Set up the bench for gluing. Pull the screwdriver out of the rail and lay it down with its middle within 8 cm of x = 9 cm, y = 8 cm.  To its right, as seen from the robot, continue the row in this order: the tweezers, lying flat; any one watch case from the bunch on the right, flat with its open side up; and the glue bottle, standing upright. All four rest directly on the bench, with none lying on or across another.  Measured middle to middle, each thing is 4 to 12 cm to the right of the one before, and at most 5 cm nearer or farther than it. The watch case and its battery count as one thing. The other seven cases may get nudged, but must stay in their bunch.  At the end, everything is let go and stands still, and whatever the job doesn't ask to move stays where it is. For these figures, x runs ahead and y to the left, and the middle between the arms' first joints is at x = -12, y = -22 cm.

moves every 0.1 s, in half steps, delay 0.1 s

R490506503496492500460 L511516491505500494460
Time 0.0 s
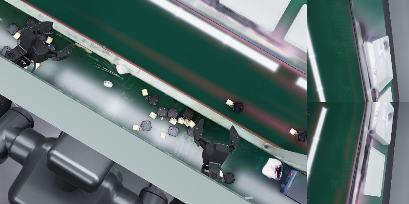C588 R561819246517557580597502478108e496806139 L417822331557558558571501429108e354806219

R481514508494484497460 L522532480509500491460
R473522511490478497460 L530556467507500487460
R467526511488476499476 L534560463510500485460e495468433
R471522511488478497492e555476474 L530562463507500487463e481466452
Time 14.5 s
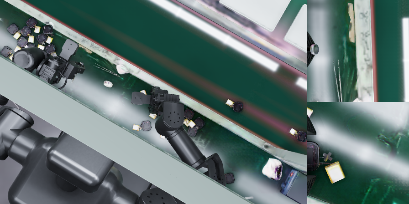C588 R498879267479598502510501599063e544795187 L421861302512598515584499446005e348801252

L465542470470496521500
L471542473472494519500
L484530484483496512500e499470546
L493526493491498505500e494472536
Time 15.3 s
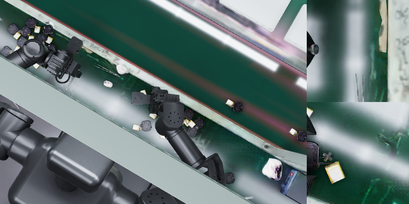C588 R498879267479598502510501599063e544795187 L414874296496600493586500449005e345791268

L496510500
L502512496
L502514498
L502514496e501490512
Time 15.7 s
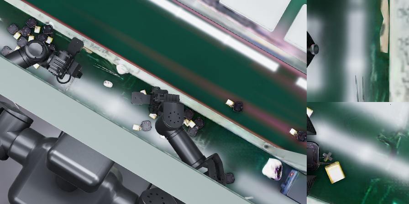C588 R498879267479598502510501599063e544795187 L413876296495600493586501449005e344789271

L502512496e499488514
L498506500
L502502496
L500502500
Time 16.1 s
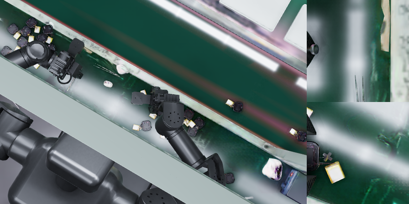C588 R498879267479598502510501599063e544795187 L414878295495600493586501449005e344787272

hold
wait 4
R500500500500498500460
R500500500500498500460
R502502500500500500460
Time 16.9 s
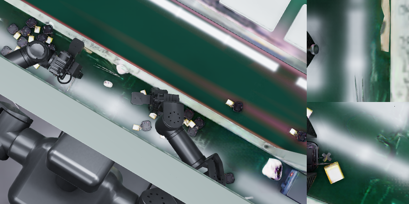C588 R498879267479598502510500600050e544795187 L414878296495600493586500449005e344787272

R502502498500500500460
R502502498500500500460
R502502498500500500460
R500478498
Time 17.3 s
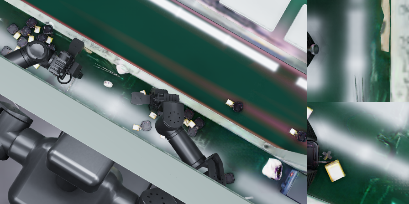C588 R498879267479598502509500600046e544795187 L414878296495600493586500449005e344787272

R500456498
R471440491502508500490
R448438483502518498490
R423462470502516502490
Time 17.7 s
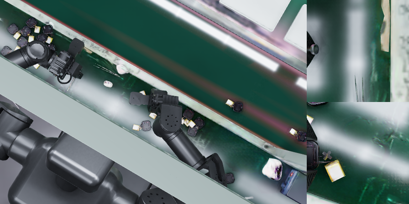C588 R496871265480598502515501599046e544795187 L414878296495600493586500449005e344787272

R419486469502514502490
R423498466500516502490
R418496471502518502490
R418496479502518502490
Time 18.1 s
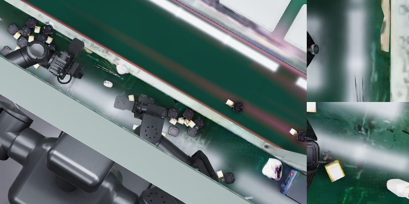C588 R482868259481598506529500596046e537800188 L414878296495600493586500449005e344787272

R415496483500518502490
R418496494500518502490
R419498504500518502490e419530530
R422496512502520502490e393540505
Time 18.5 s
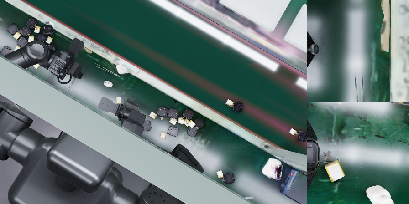C588 R467868257482598509542500591046e524806192 L414878295495600493586500449005e344787272

R419508510500522502490
R425516508498520502490
R439514510498518502490
R461506508498512502490
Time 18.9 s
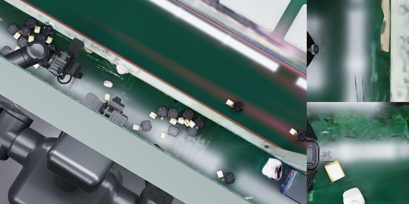C588 R453869259483598512555499584046e504813192 L414878296495600493586500449005e344787272

R481516504498506502490
R496524504e464508458
R498526500e465508454
R496524496
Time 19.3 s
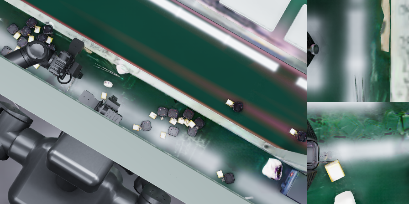C588 R449873261484598512557499582046e495814188 L414878296495600493586500449005e344787272

R498510500
hold
R500496504
R500496504
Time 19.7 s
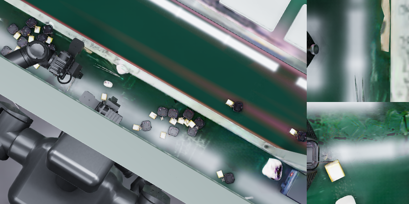C588 R449876260483598511558500582046e492815185 L414878295495600493586500449005e344787272

R500496504
R500498504
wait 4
R502504500502498500490
R504510500500496500490
R508514497498494500490
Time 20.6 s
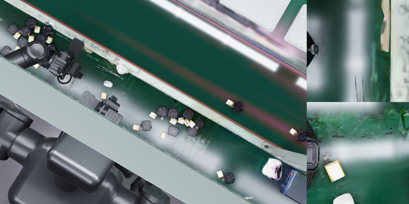C588 R449876261483598512557500582046e492815185 L414878295495600493586500449005e344787272

R508510499
R510510499e499502486
R508514499500496500490e499502486
R506514497
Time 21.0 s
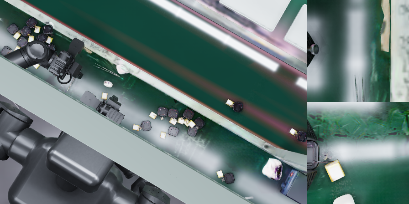C588 R450877261482598512555500584046e493815184 L414878295495600493586500449005e344787272

R506508497
R504504496
R502504496
R502502496
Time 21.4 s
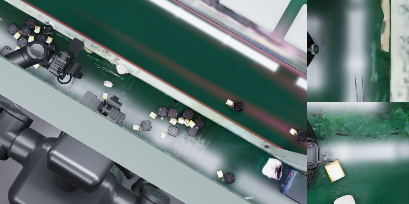C588 R450879261482598511554500584046e493815183 L414878295495600493586500449005e344787272

hold
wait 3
R500500500500500500518 L500500500498500500524
R500500500500500500518 L500500500498500500524
R500500500500500500517 L500500500500498500520
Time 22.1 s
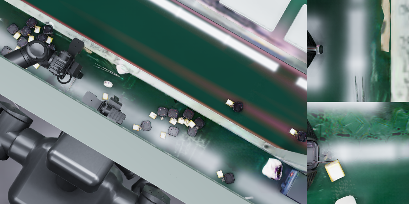C588 R450879261482598511554500584051e493815183 L414878296495600492586500449015e344787272

R500500500500500500508 L500500498500500500508
hold
hold
hold
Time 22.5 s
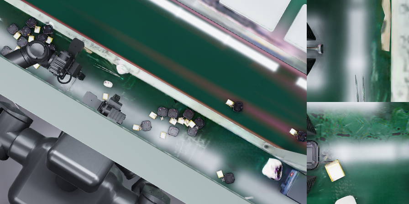C588 R450879261482598511554500584063e493815183 L414878295495600492586500449028e344787272

hold
R504478498 L502476502
R508454497 L504454504
R517436514511502511500 L515444512505514494500
R522430524518506520500 L521446512507528493500
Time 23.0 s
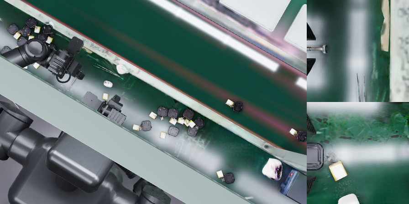C588 R451873260481597512554501584063e496815183 L414872296495600492585500448028e344785274

R525444531519510526500 L525462513507534491500e507478529
R519464534521508530500 L527480511507536491500e511486525
R523474533521510530500 L523490508507536491500
R525474533521512528500 L525494507507536489500
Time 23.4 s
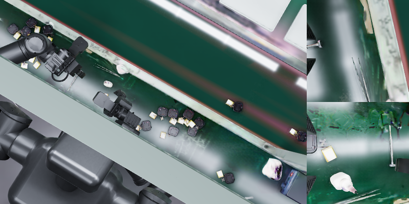C588 R454863267463589527558499582063e500815174 L418866298500600498570498429028e345782278

R525474533521512528500 L525494507507534489500
R525478531519512528500e509492451 L527490509507534489500e510494517
R524484525516510522500e518492466 L529490509505536488500e508488521
R522488520513506513500 L525490507505536490500
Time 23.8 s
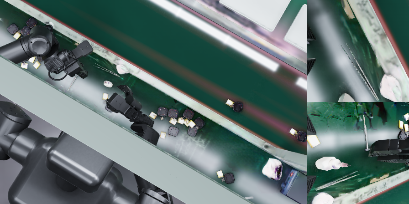C588 R458857274449575542563500577063e500814163 L423865300508600501550497413028e347783280

R511494509505504507500 L526492503503536490500
R506502501 L528490503503536488500
Re518498502 L526490503503536488500e487446527
Re524498504 L524494500501538488500e487442529
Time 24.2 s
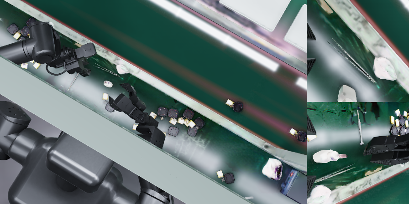C588 R460856275447571546565500576063e502813160 L429864302516599501526497403028e348780283

L520496502501538490500
L520496498501536490500
L522496498501536490500
L520498498499536490500
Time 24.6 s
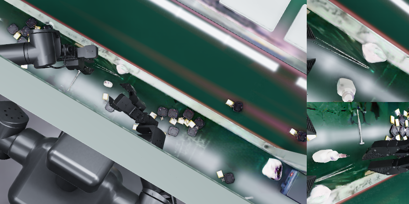C588 R460856276447571546565500576063e504813161 L433863303524597497499497400028e346771287

Re522498502 L520498500499536488500
Re524496502 L516498504499532490500
L508500501498520496500
L508500501498516496500
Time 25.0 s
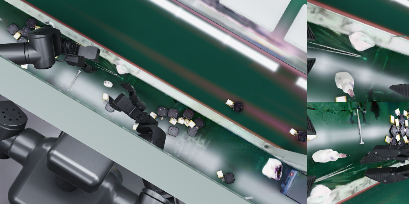C588 R460856276447571546565500576063e506813161 L437862304530595490475498403028e345769288

L512500501499518494500
L512500503501518494500
L510500501500514496500
Re518498502 L510500499498514496500
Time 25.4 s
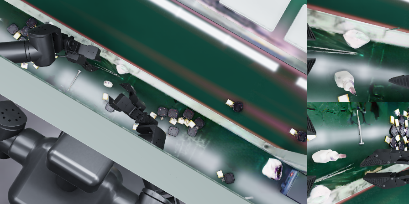C588 R460856276447571546565500576063e507813162 L440861305532594487464499407028e346769288

Re520496502 L510498501499516494500
L506500503498510496500
hold
hold
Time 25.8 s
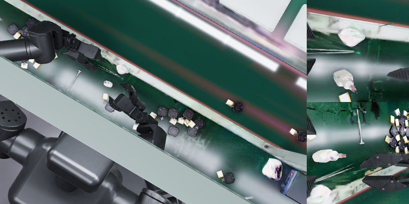C588 R460856276447571546565500576063e508813162 L441861305534593483456500410028e347769289

hold
hold
hold
hold
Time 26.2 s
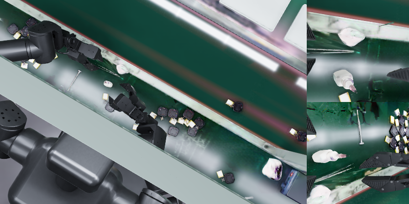C588 R460856276447571546565500576063e508813162 L441861305534593483456499410028e347769289

hold
R491516511 L507516493
R480532522 L515530489
R467544527 L518542484
R467542529 L515542488
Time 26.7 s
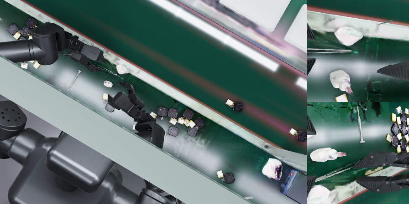C588 R457860278447571546566499576063e507813164 L444865304534592483456500410028e349772289

R469536525e497504528 L513538487
R476528520e505502525 L511532491
R482522516 L509526493
R487520513 L507522495502498502500
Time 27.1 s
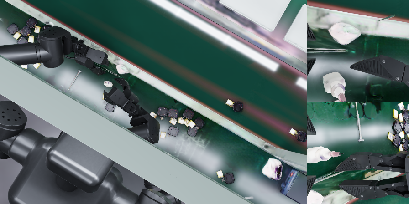C588 R452867283447571546566500576063e506814169 L446872302534593483456499410028e352777289

R485514511 L505518494
R487512509 L503516494
R489510509e513498513 L502514498
R491510507e519498514 L502512498
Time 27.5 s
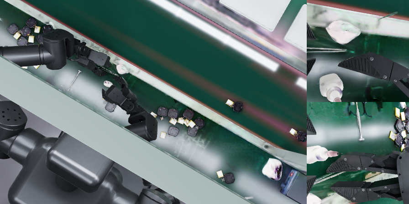C588 R450870285447571546566500576063e505814172 L448875301533593484456500410028e354779289

R497512506 L502512498
R493512505 L502512496
R493508505 L502510496
R494502503 L500506498
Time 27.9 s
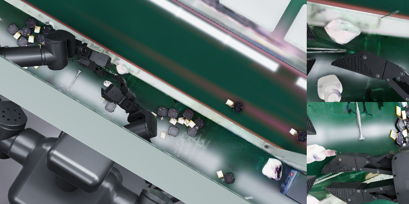C588 R449872286447571546565500576063e507814174 L448877301533593484457500410028e355780289

Re510498503
Re510498503
hold
hold
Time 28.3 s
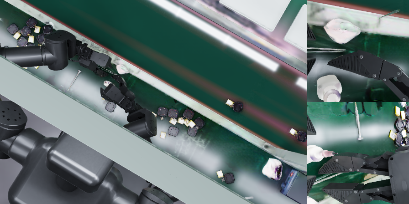C588 R448872286447571546565500576063e507814175 L448877300533593484457500410028e355780289

hold
R500500500502498502460 L500500500500500500471
R500500500502498502460 L500500500500500500471
R504504498498500500460 L500500500500500500480
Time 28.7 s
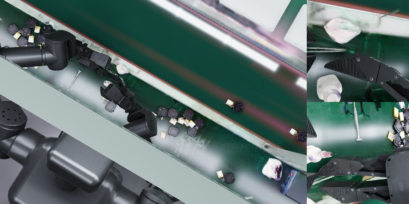C588 R448871286446570546565500576045e507814175 L448878300533593484457500410015e355780289

R500502500500500500464 L500500500500500500491
R498498502502500500475 L500500500500500500491
R498498500500500500476 L500500500500500500491
R498500498500500500476
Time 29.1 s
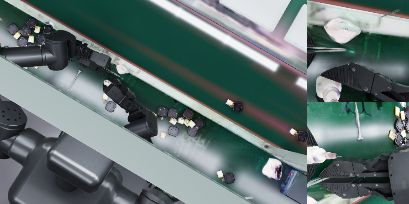C588 R448872286446570546565500576024e508814175 L448878300533593484457500410009e355780289

hold
R500478500 L498476500
R500460500 L498450500
R514444481 L483438504500484498491
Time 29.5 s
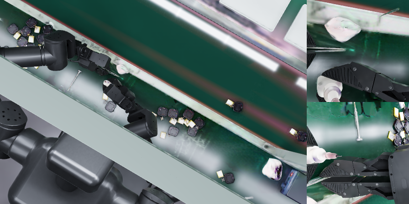C588 R448869286446570546565500576024e508814174 L448875300533593483457499410009e353779289

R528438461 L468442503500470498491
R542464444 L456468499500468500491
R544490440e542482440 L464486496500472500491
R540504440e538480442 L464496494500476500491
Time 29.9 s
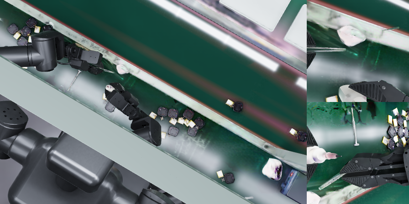C588 R453860278446570547565499576021e513812167 L441867300536593490475499403009e345771287

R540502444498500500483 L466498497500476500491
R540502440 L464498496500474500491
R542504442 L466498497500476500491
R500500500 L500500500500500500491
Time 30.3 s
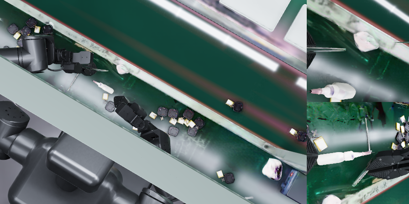C588 R461860266445570546564500576000e520808156 L434867300537593497494500400009e340766284

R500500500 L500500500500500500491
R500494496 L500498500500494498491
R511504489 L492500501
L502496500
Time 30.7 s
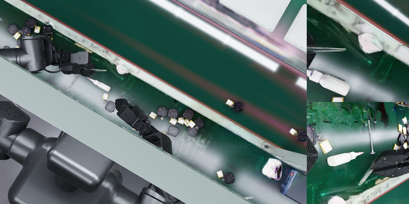C588 R461860265446570546565501576000e521807154 L433867300537593498496499400009e339764283

L502496502
hold
R493502509498496496540 L496498500500492500491
R484506518495492489540 L490498499500484500491
R470508535490488483540 L480498496500476500491
R461508546486486478526 L474498495500468500491
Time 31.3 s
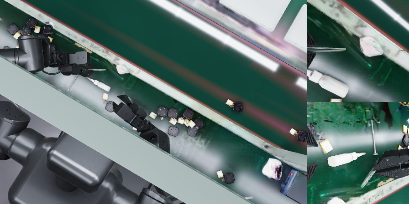C588 R460862267448575541562500578031e520808161 L432867300538593502505500400009e338763283

R454504556486482476514 L471500493500466502491
R454504556487482474507 L471500493500464502491
R458510552488484477500 L471498493500464500491
R461518546490486481500 L469500491500464500491
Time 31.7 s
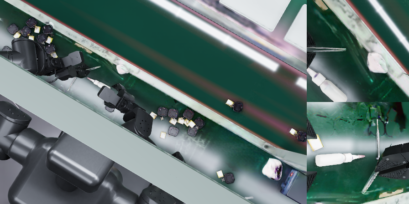C588 R451864275457586527553500585051e517810187 L427866300536593512531500405009e335757281

R470528535493490485500 L467502489498466500491
R477532528497494490500 L469502487498466500491
R482536516499498494500 L471502489498466502491
R485532511 L475504485498472502491
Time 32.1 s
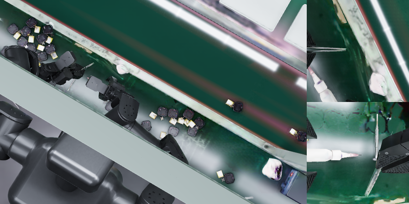C588 R446870282464591521548499588051e512808201 L421865299532592521554500416009e333751280

R487528505 L479502490498478500491
R492516501 L487502491498488500491
R494514501 L489502493500490502491
R492514503 L488500495500486500491
